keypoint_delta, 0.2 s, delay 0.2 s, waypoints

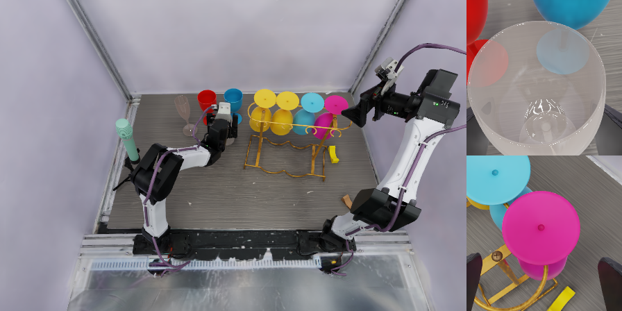R 351 579 500, -62 36 70, 73 -8 68, 87. L -62 848 633, 10 29 95, 99 1 -11, 70. Camera 973, -3 87 49, 100 3 0

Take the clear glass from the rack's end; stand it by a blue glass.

R500499500499502497505501503 L501496502485500501514501498
